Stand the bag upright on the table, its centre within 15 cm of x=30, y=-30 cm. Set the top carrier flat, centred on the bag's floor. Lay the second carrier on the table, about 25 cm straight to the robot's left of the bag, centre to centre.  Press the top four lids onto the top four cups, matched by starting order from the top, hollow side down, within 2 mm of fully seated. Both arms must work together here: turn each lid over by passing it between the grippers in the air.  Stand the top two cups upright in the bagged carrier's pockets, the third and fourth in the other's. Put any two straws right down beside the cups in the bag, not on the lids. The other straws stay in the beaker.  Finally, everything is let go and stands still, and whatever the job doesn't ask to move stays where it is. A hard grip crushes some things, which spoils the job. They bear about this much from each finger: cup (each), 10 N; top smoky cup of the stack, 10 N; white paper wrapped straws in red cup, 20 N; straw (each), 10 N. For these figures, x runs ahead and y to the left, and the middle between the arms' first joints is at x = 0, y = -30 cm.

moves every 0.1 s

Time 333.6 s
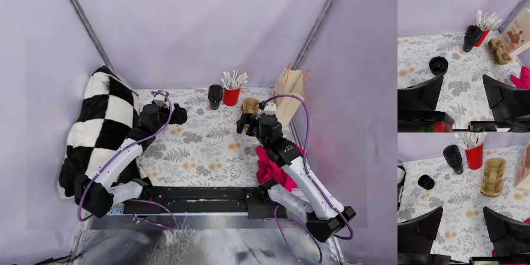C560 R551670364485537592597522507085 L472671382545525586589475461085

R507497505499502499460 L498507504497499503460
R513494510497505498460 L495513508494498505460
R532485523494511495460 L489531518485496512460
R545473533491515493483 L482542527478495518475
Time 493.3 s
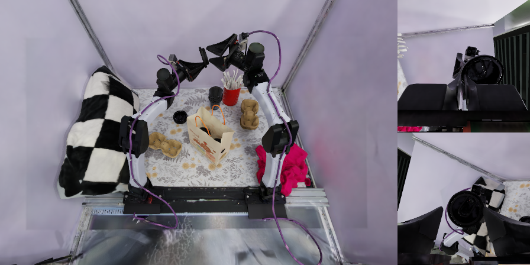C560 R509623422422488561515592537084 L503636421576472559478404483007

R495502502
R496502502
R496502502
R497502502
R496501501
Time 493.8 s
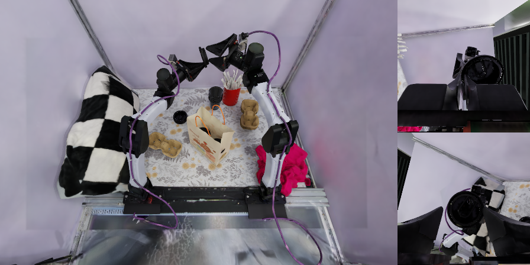C560 R509623422422488562515592537084 L503636421575472559478404483007

R497501501
R498502502
R499501502
R500501502
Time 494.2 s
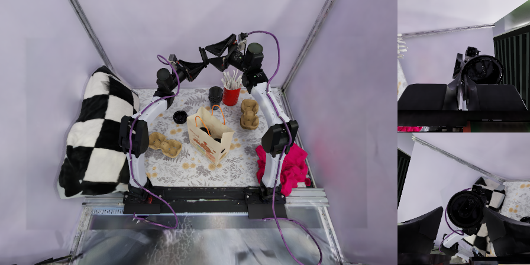C560 R508623422422488562515592537084 L503636421575472559478404482007

R500502502
R500501502
R500501502
R500501502
R500501502
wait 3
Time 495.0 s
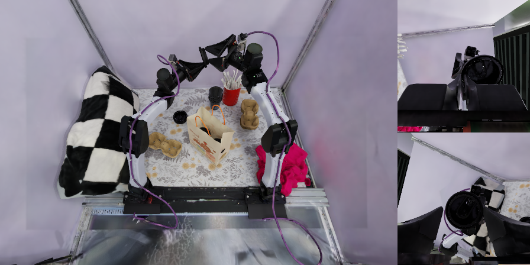C560 R508623423422488562515592537084 L503636421575472559478404482007

R500498499
R500498499
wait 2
R500500499
R499500499
R498501499
R498502499
R498503499499500500460
R498503499499500500460
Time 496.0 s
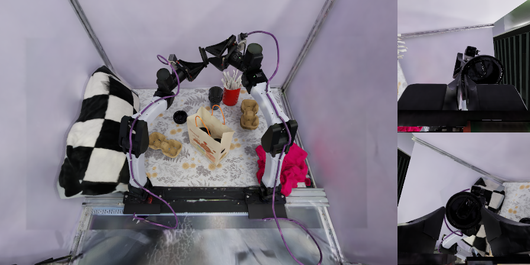C560 R508624423423488562516592537061 L502635421575470559477405481007

R498503499499500500460
R498497495500499500460 L502506502
R497496494500498500460 L502506502
R498496494500498500473 L501504501
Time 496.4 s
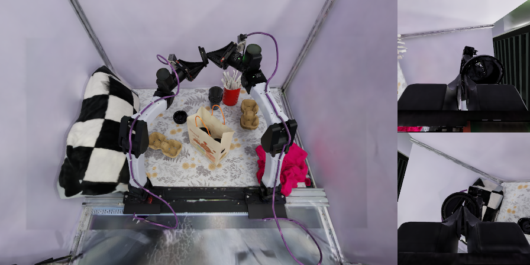C560 R508625424423488563516592537001 L502635421575471560477404482007

R499496495
R499496495
R499497495
R499497495
R499497496
R499497496
R499497496
R499497496
R499497496
R499497496
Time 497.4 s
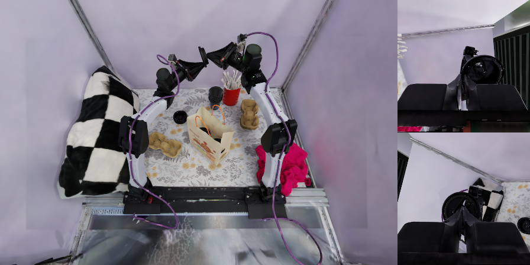C560 R508625424423488563516592537000 L502636421575472559478404483007

R500497497
R500497497
R500497497
R499498498
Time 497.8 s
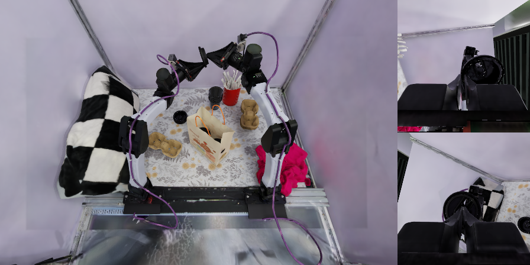C560 R508624423423489562516592537000 L502636421575472559478404483007

hold
hold
hold
R500501501500501500540
R500501501500501501540
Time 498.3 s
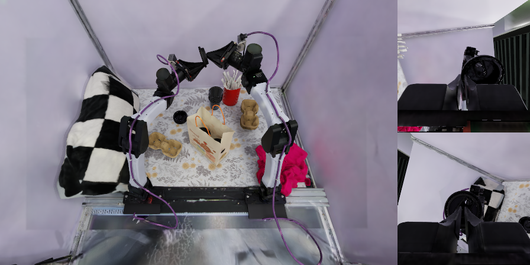C560 R507624422422488562516592537022 L502636421575472559478404483007

R500501501500501500540
R500503503500501500540
R500504504500501500540
R500504504500501500531 L501502501
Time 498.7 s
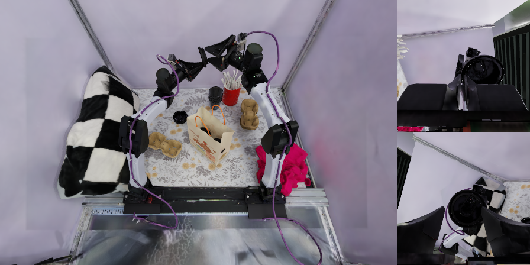C560 R507622422422487562515591538079 L502636422575471559478404482007

R501507505499501500508
R501507505 L501498499
R501508505 L501497498
R501507505 L501497498
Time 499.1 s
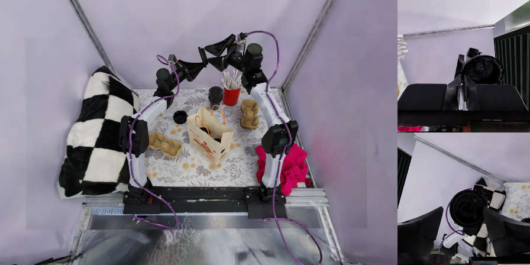C560 R507622422422486562515591538083 L502636422575472560478404482007

R501507504 L501497498
R501507504 L501497498
R501507504 L501497498
R503505504 L501496498
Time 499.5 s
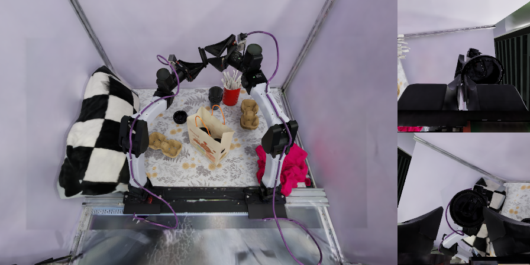C560 R507622422423486562515591539083 L502637422575473560478404483007

R505504504 L501496498
R511502505 L501496498
R517501507 L501496498
R517500506 L501496498
R517499507 L500496498
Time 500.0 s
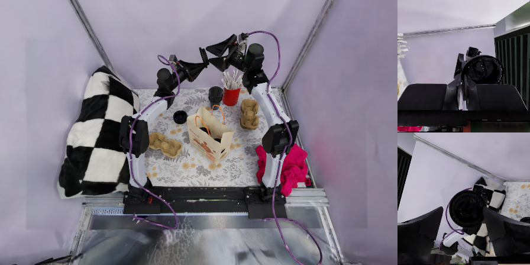C560 R508623422422487561514591538083 L503637422576473559478404483007

R513499506 L498496500
R508496504 L496497502
R506495503 L496498502
R505494503 L496498502
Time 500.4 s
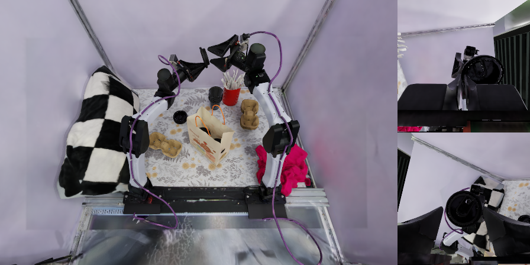C560 R510624422422489561515592536084 L503636421576472559477404483007

R505494503 L497499501
R505494504 L498499501
R505494503 L498499500
R505494503 L498499500
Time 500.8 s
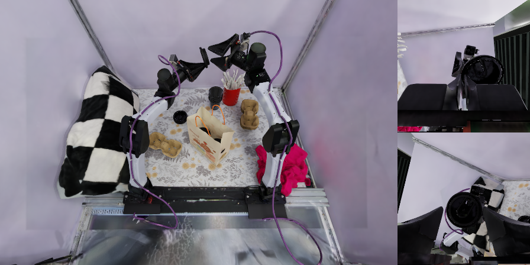C560 R511623423422488561515592537084 L503636421576472559477404483007

R503496501 L498499500
R501497500 L498499500
hold
hold
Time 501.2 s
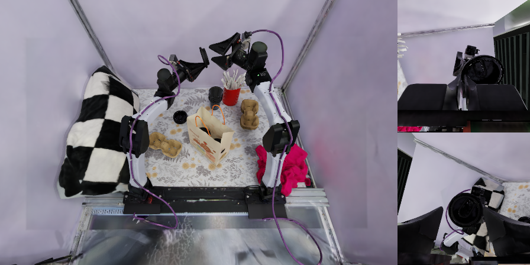C560 R512622423422487562515592537084 L503636421576472559477404483007

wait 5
R499501499
hold
R497503499
R496504498
R493504498
R491506498
R491506499
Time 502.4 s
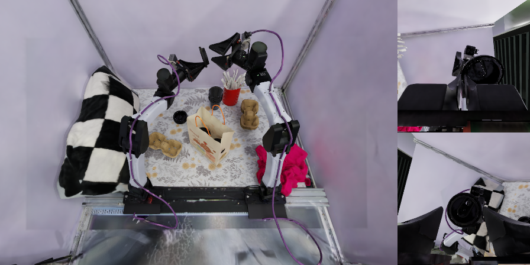C560 R512622423422488561515592537084 L503635421576471559477404482007

R491506498
R493505499 L501502501
R496505501 L501502501
R498504501501503500500
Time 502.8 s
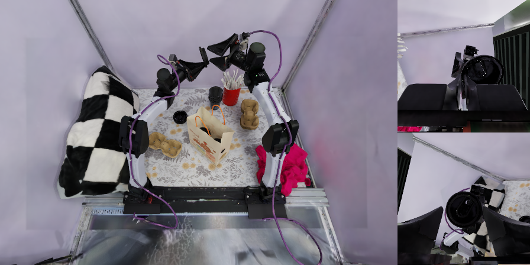C560 R510623423422488561514592537084 L503635421576471559477404482007

R498503501 L501502501
R498503501
R498500499
R499494497503501500500
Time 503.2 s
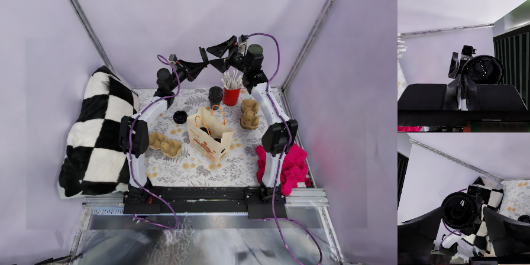C560 R509626424423490563515593534084 L503636421576471559477404482007

R500492496503501500500
R501491496503500500500
R501492496
R501493495
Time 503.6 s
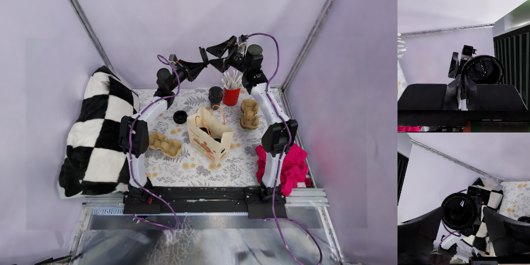C560 R509626424423489563516592535084 L503636421576471559477404482007

R501493495
R501494496
R500496497
hold
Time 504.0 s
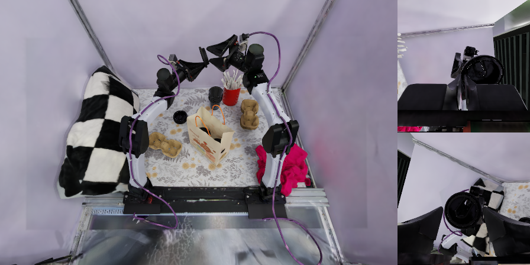C560 R509624423423487563515592537084 L503636421576471559477404482007

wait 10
R499501500
R497500499
R496499499
R494499498
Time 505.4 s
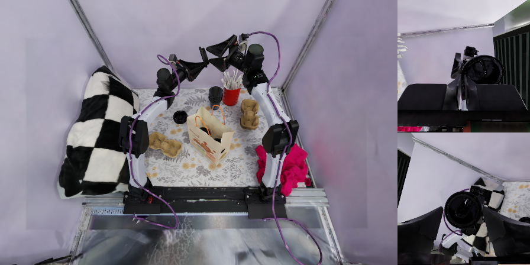C560 R509624423423487562515591537084 L503635421576471559477404482007

R495499498
R497501500
hold
R501501502
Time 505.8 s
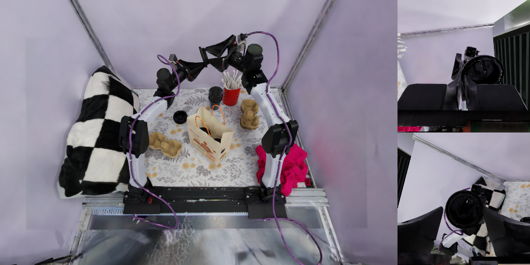C560 R508623422422487561515591538084 L503635421576471559477404482007

R501501502
R500501502
R501501502
R501500502
hold
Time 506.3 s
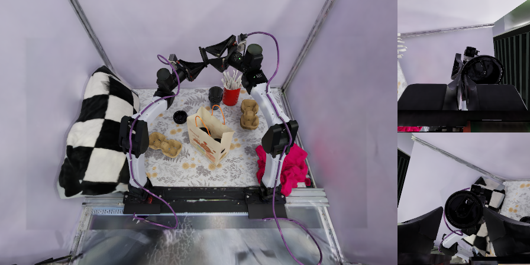C560 R508624422422488562515592537084 L503635421576471559477404482007

hold
hold
hold
hold
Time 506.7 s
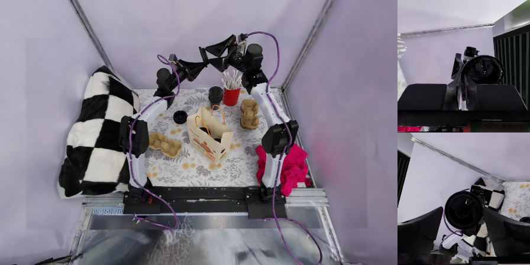C560 R508623422423488562515592537084 L503635421576471559477404482007

R499500500500500500460
R499500500500500500460
R499500500500500500460
R499500499500500500460 L500502501
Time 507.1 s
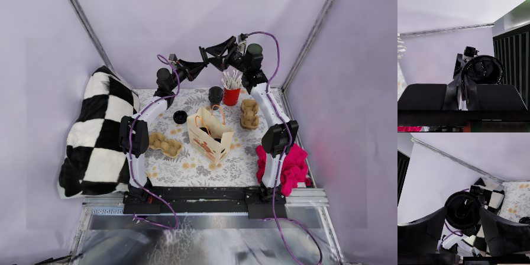C560 R508624423423488563516592537068 L503635421576471559477404482007

R499500499500500500460 L500502501
R499500499500500500460 L500502501
L500502501
L500502501
L500502501
hold
hold
L500502500
L501502500
L501502500
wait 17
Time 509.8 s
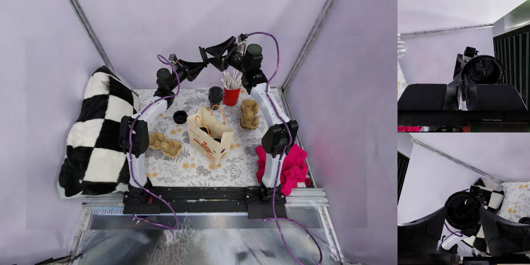C560 R508624423424488563516592536068 L503635421576471559477404482007

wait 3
L499500500500500500517
L499500500500500500517
L500500500500500500515
R502500502
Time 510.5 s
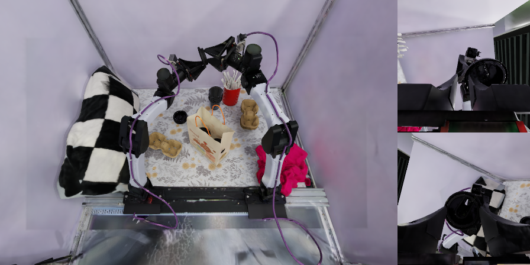C560 R507623421422488562515592537068 L503636421576472559478404483023

R504501504 L500498499
R504501504
R504501504
R503501503
R502501502
R502507503503504495490 L497499498
R502513503506507490490 L494500498
R504528504511513478490 L480504495
R508538505514518468490 L467507491
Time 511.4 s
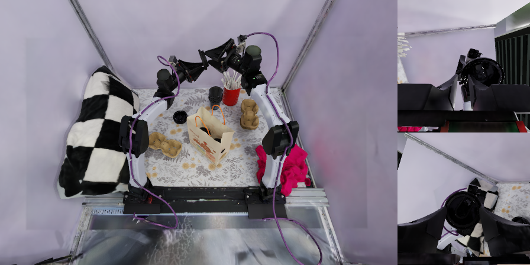C560 R508628422425492566526588540068 L501640422576474560479403485023

R510549505514521459490 L459507488506498503500
R511556505512521454490 L458495482512496506500
R514568505507520451490 L469486477522492514500
R518578507502521448490 L480486475530489523500
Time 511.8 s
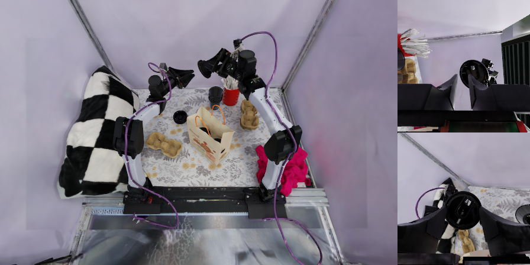C560 R509640421437510577562565543068 L489649423573480565489402482023

R523589506495520447490 L486496477533487531500
R526593504491520446490 L487509482531485537500
R529597501487520446490 L484524487526483541500
R531603500484520446490 L481534490521482544500
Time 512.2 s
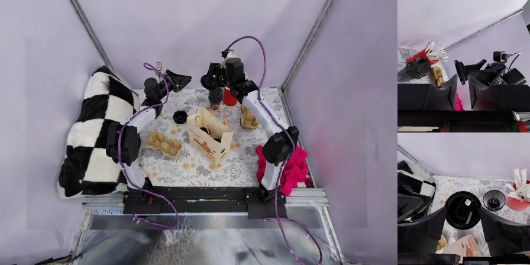C560 R513659420460537584590532529068 L486654417571487569524412458023

R529596504483517455490 L477543491515483546500
R528585507485514464490 L475549489510485548500
R527559510490510476490 L472559486501488549500
R524534512495506485490 L470567484494489549500
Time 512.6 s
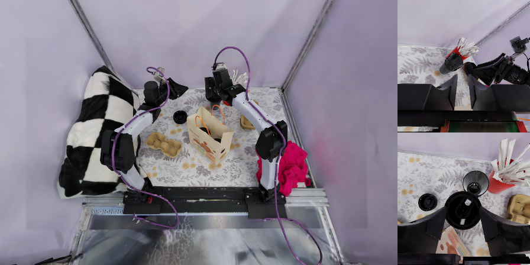C560 R518680420482556581598506517068 L479669415562510578564436458023

R519522513498504491490 L467574481486491548500
R516523514498503493490 L464579477480493547500
R514524513498503494490 L462581473475495546500
R510524512498502494490 L461576472473497544500
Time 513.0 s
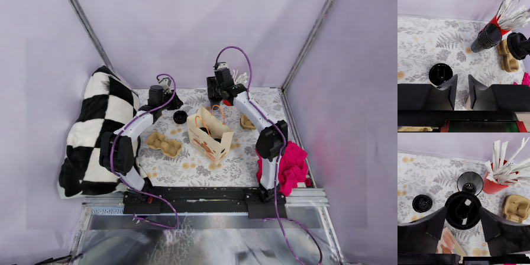C560 R521681422485556581599503516068 L470692409544549575589463472023

R507523510498502495490 L462572474472500542500
R505522509497502495490 L463572474470502540500
R505521508497502495490 L467562478472503534500
R505521508497502495490 L472549483477503528500
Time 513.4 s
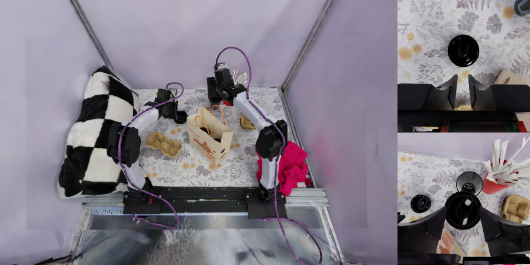C560 R521682422485557581599503516068 L460715404521580556597490477023

R505519508498502496490 L482526492486502517500
R505515507498502496490 L490509500494501510500
R504507505 L496497502498501504500
R503500503 L499491504
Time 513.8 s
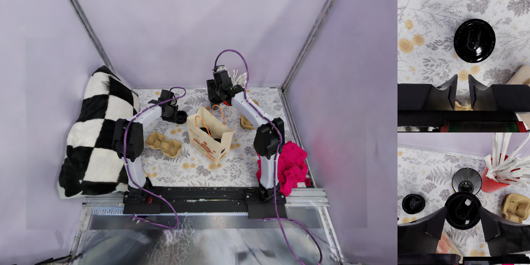C560 R522688424489560579599499515068 L457721402513587548597499476023

R500495501 L501491503
R500493500 L501492503
R499493500 L501492503
R499494500 L501492503
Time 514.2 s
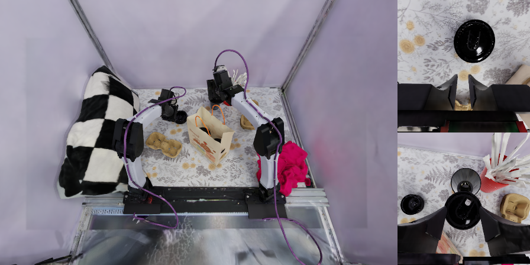C560 R523687424489560580599499514068 L457721403513587548597499475023

R499494500 L501493503
R499497499 L500497501
R499499499
R500500498
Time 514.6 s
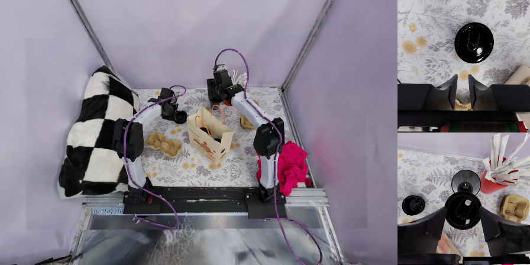C560 R522686424489559580599499514068 L457719403513587548597499476023

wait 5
R499500502501500501490 L500501505
R497500506 L500501511499500501500
R494499516502500502490 L500504525497500501500
R490498527504500502490 L499507535494500502500
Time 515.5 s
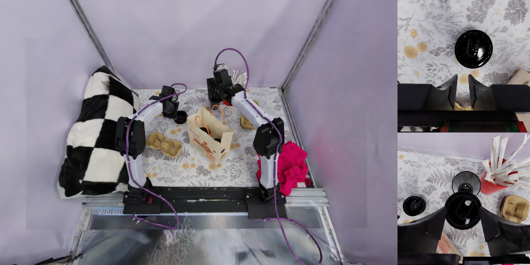C560 R522685426489557581599500514068 L458719409513587548597499476023

R487500536505500503490 L497511536493500502500
R487507539503499502490 L494515529491500502500
R489513535502499502490 L492517512492501502500
R490512531 L494517502494501501500
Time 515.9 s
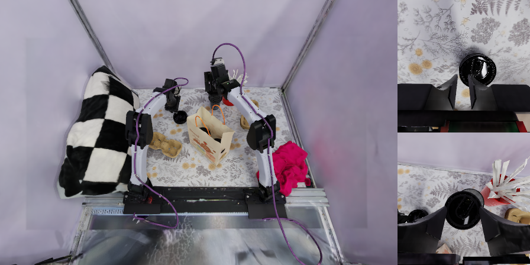C560 R518684437488552584599502513068 L458723420510589544597500477023

R495516519 L496516495495502501500
R497518512498498499490 L498514497497502500500
R503520506496498499490 L498514497497502500500
R507519506496498499490 L499513498
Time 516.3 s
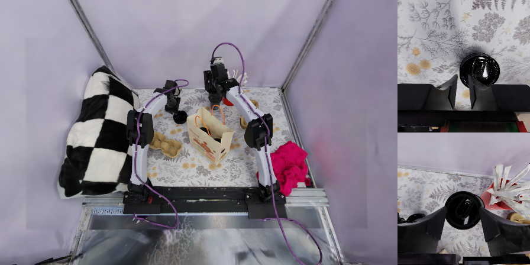C560 R518685440488552585599502513068 L458726419510590542597501477023

R510520507496498499490 L499509498
R512521507496498499490 L499506499
R508524506496498498490 L499505499
R503528504495497498490 L499505499
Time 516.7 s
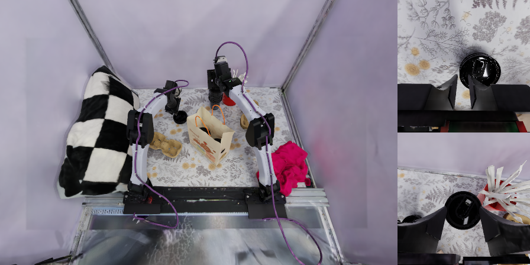C560 R523686442489552585599501512068 L458727419509591541597501476023

R498531503495497498490 L499505499
R496534503494497498490 L499505499
R497539502493497498490 L498504499
R497542501492498498490 L499504499
